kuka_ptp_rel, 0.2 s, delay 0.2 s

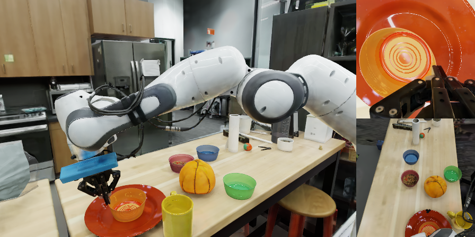R joints 44 54 -1 -57 -6 101 67, 542 492 63, -8 -19 -98, 36 91 -20, 2. Camera -49 645 463, 78 -57 -24, -59 -81 -2

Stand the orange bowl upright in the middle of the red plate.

PTP_REL {A1 0.00, A2 0.01, A3 0.04, A4 -0.01, A5 -0.05, A6 0.06, A7 -0.22}
GRIP(25.9)
